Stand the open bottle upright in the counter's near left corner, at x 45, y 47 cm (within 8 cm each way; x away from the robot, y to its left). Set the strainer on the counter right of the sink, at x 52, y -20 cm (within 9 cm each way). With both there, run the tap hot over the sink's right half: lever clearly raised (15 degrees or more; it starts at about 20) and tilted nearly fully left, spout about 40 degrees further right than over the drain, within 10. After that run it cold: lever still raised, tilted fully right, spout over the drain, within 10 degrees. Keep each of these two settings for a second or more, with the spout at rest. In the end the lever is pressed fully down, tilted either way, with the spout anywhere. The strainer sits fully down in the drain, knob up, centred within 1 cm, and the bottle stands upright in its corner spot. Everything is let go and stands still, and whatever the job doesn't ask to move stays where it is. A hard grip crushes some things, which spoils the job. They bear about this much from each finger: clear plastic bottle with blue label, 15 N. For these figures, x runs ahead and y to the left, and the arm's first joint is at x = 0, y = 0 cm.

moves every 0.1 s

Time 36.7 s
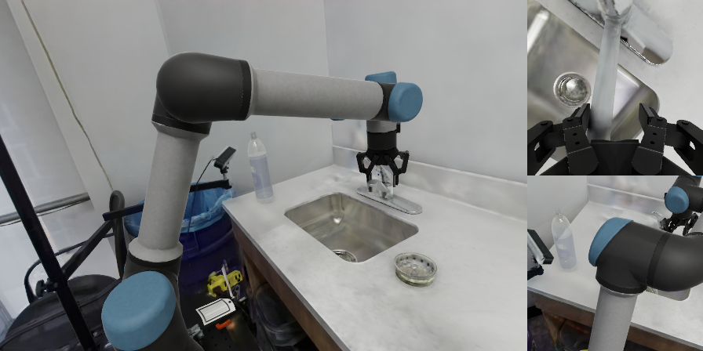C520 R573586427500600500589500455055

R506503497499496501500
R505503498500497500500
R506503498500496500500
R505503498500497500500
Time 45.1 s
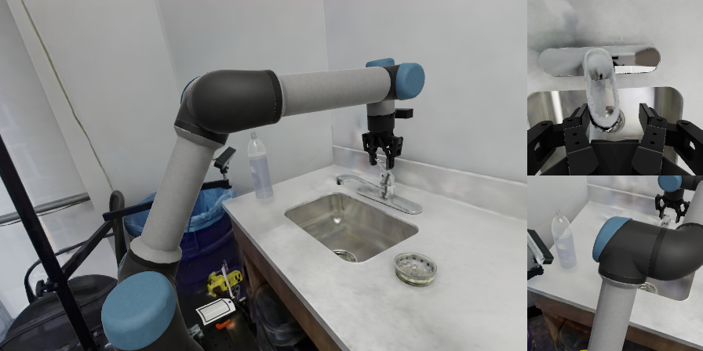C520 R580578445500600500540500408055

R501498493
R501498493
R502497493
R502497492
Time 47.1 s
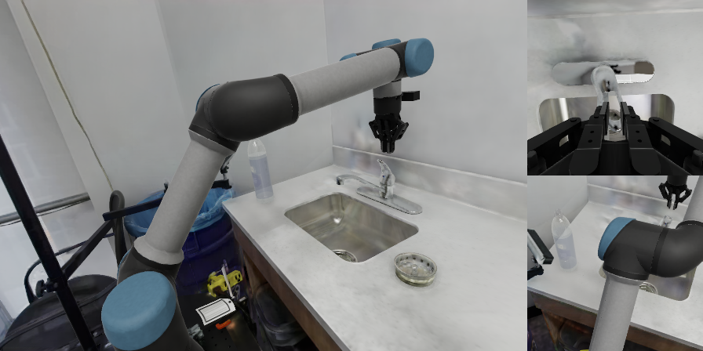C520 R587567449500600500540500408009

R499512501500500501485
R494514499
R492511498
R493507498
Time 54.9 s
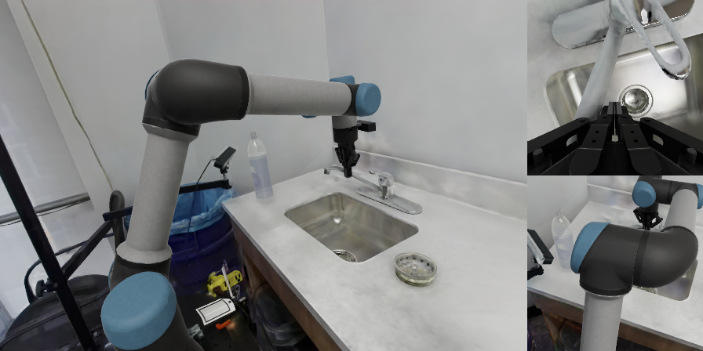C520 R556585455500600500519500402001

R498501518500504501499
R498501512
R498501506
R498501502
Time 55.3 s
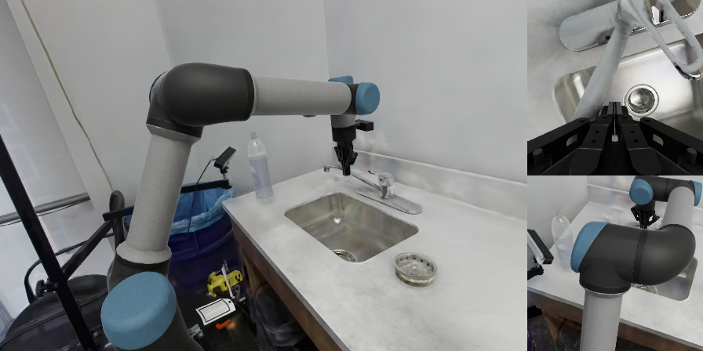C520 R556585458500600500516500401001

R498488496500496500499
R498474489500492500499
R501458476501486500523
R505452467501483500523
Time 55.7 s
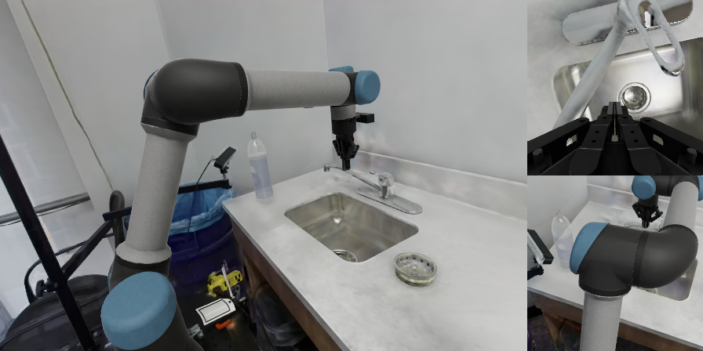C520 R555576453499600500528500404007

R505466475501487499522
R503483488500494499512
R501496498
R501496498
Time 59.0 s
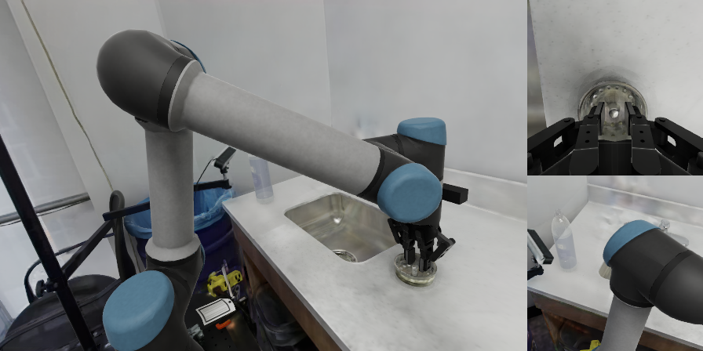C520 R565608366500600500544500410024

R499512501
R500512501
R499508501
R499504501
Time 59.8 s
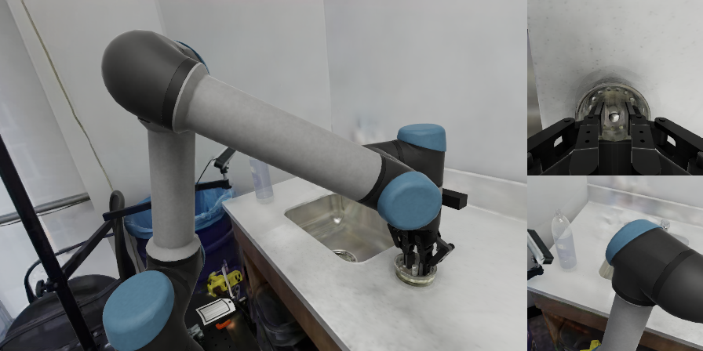C520 R565610366500600500545500411018

R500500501500499500476
R500500501500500500488
R500500501500500500488
R500500500500500500488
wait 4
R500483500
R500466500
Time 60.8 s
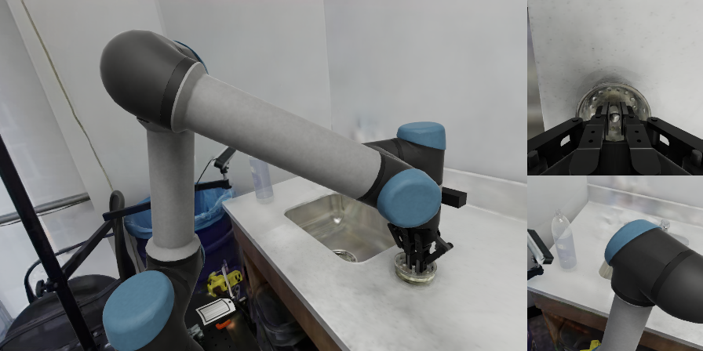C520 R565607366500600500545500411012

R500469500
R500486500
hold
hold
R494487515
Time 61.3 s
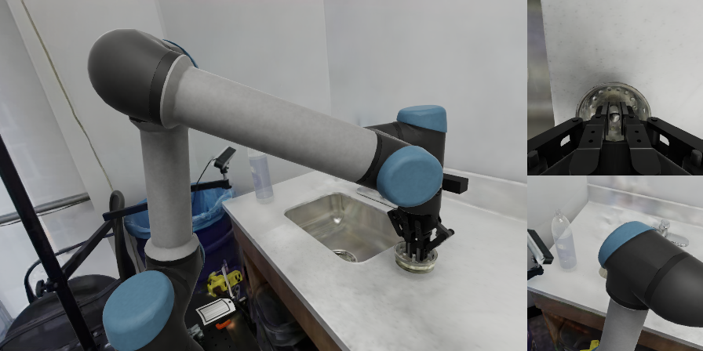C520 R565601366500600500545500411012

R488475530
R483465541
R483465541
R483465541
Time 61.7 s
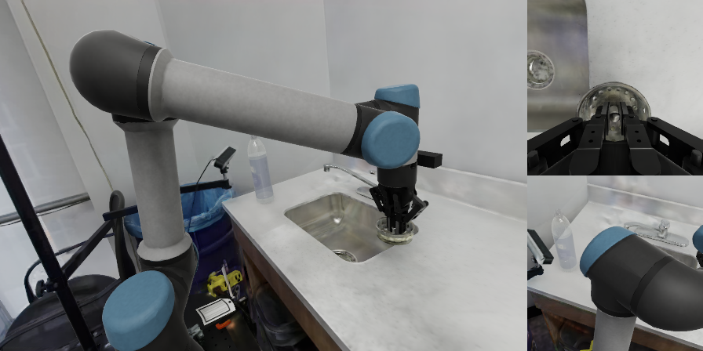C520 R559590380500600500545500411012

R483464542
R483464541
R483464541
R489478526
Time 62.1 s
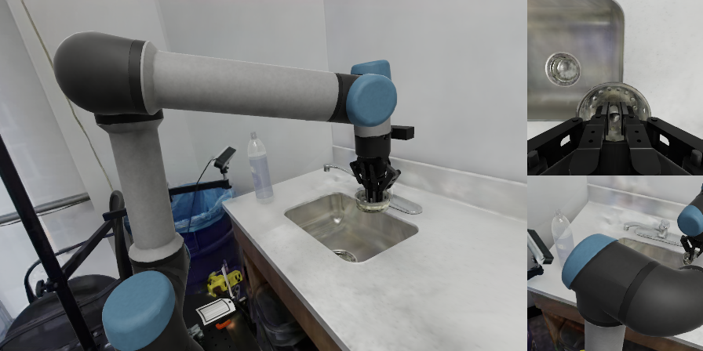C520 R553578394500600500545500411012

R495490512
hold
hold
R502507504
R505529517
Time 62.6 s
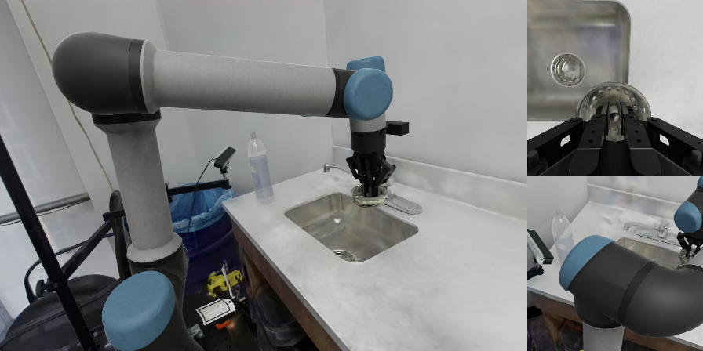C520 R553578397500600500545500411012

R507559535
R503589551
R494607560
R481616562
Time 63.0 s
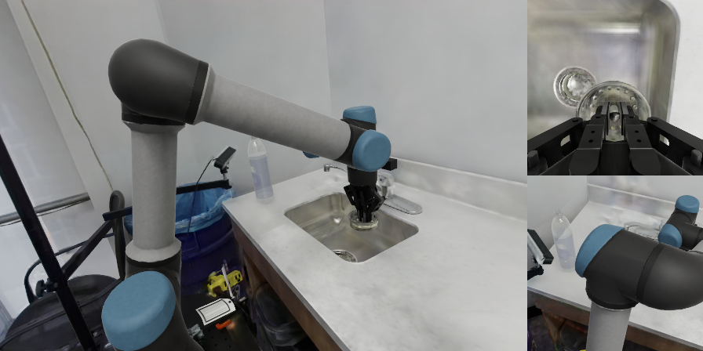C520 R553609415501600500545500411012

R469614558
R462603548
R463582535
R473553520
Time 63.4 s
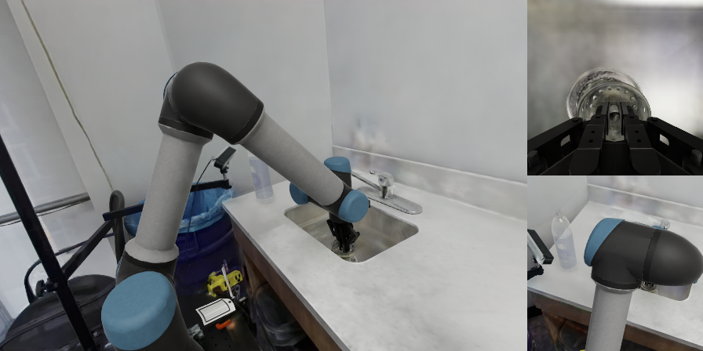C520 R542640430501600500545500411012

R486526508
R495509502
R498503500
R499503500
R499503499
R499503499
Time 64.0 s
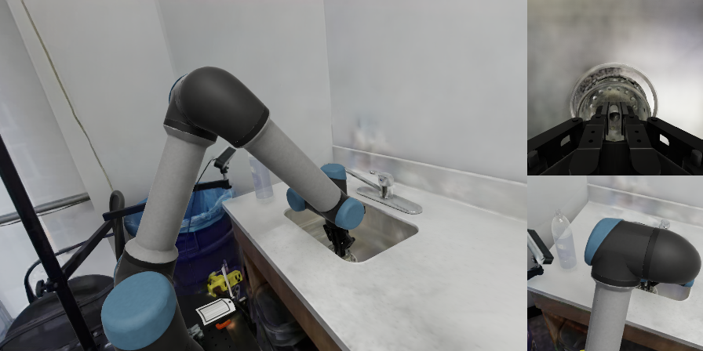C520 R539646433500600500545500411012

R499502499
hold
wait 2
R500507500
R499512499
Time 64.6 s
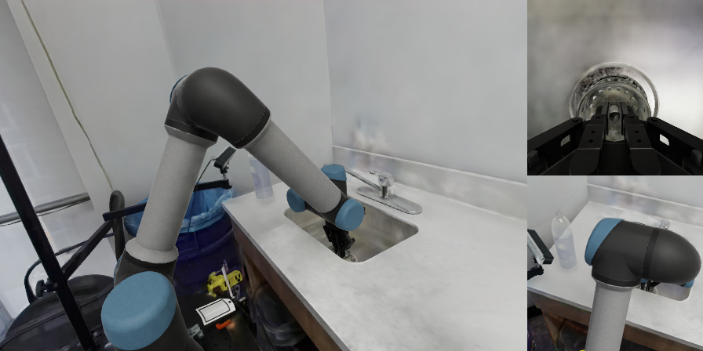C520 R539648433500600500545500411012

R499517499
R499512499
R500513499
R500514499
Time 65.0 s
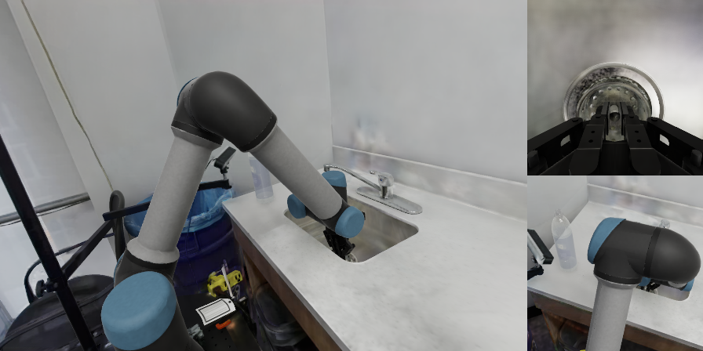C520 R538652432500600500545500411012

R500513499
R500510500
R500508500
R500507499
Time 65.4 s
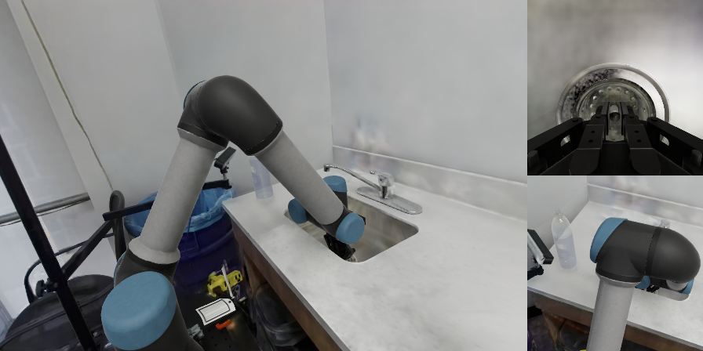C520 R538657432500600500545500411012

R500505500
R500503500500500500514
R499502500500500500512
R499502499500500500512
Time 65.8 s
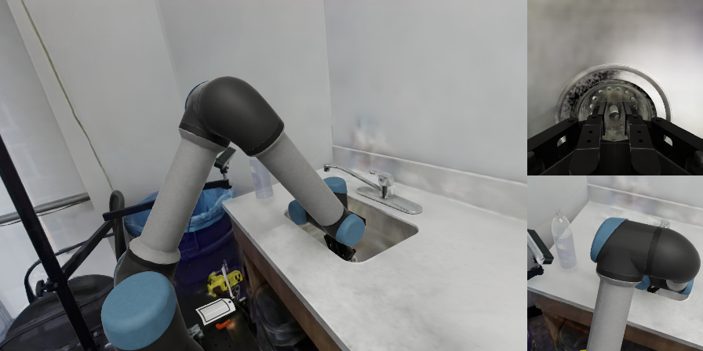C520 R539657432500600500545500411022

R499501499500500500506
hold
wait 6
R500482500
R500464500
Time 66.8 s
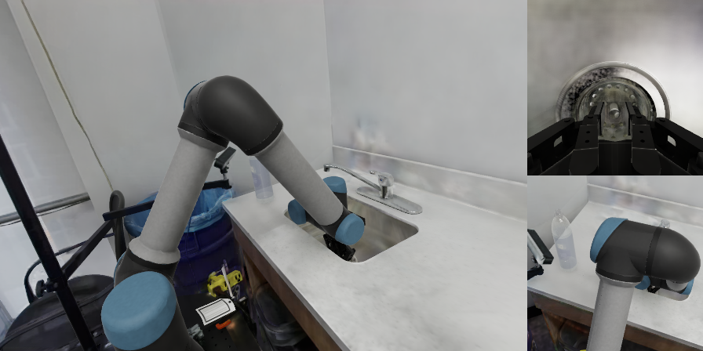C520 R538655432500600500545500411024

R500443500500500500540
R500436500500500500540
R499430500500500500540
R499429500501500499540
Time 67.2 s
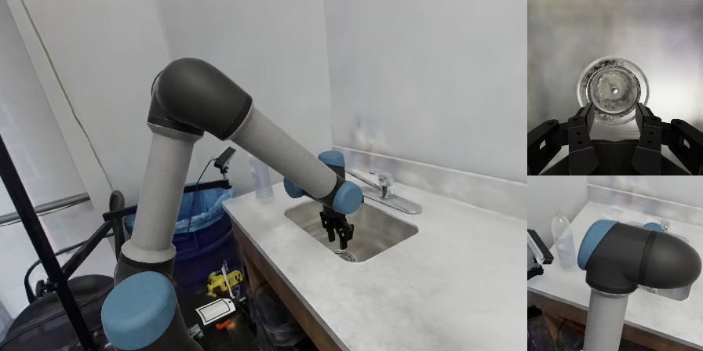C520 R537636432499600499545500411047

R499429500501500499538
R499429500501500499526
R499429499500500500515
R499429499
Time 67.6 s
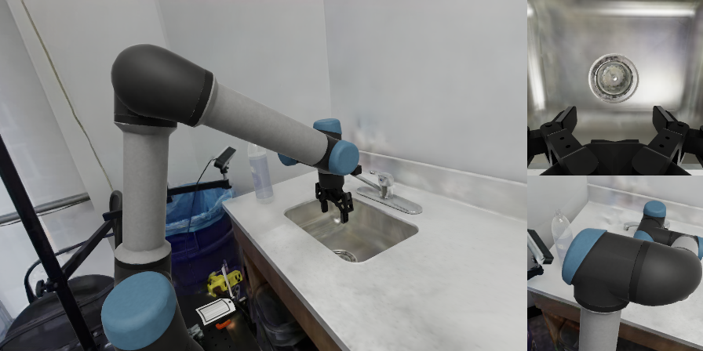C520 R537608431499600500545500411085

R499429499
R499429500
R499454500
R500478500
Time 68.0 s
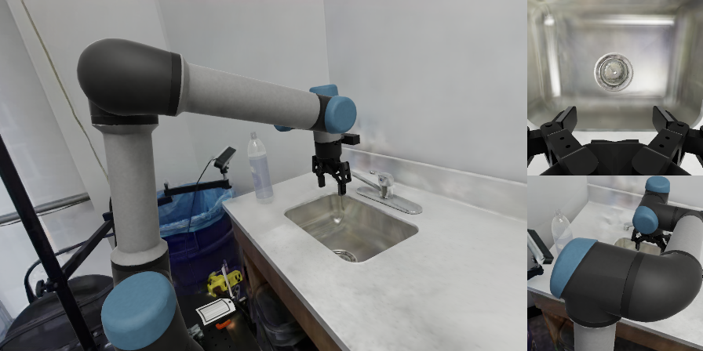C520 R536588431499600500545500411085

R500497500
R501497501
R500497501
R500498500
hold
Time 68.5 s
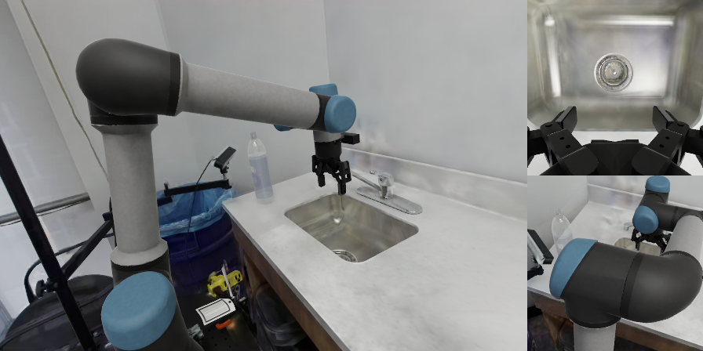C520 R536587431500600500545500411085

hold
hold
hold
hold
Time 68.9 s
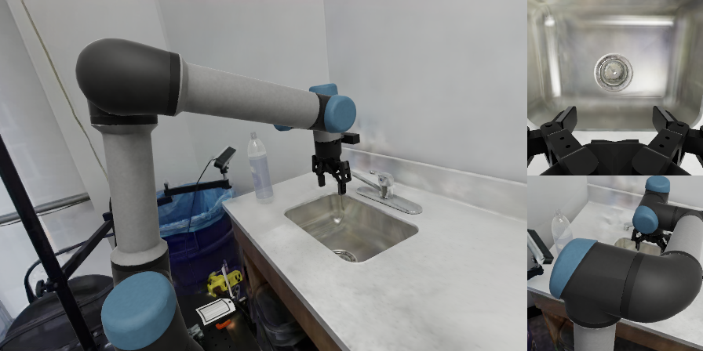C520 R536587431500600500545500411085

hold
hold
hold
hold
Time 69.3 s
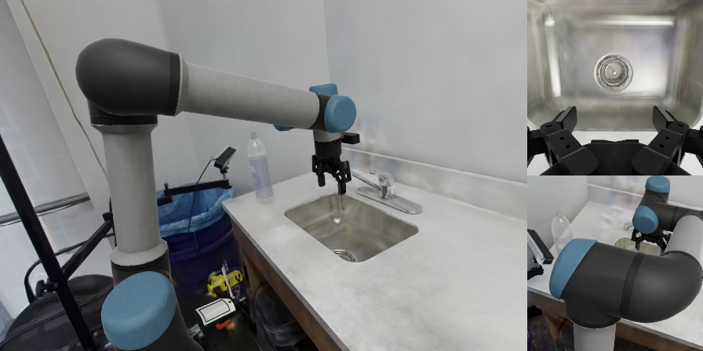C520 R536587431500600500545500411085

hold
hold
hold
hold
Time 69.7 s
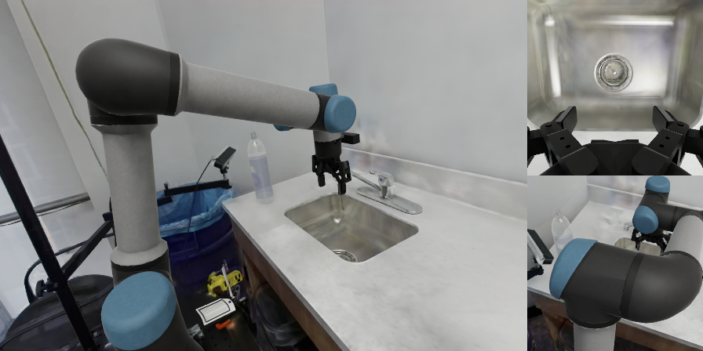C520 R536587431500600500545500411085

done
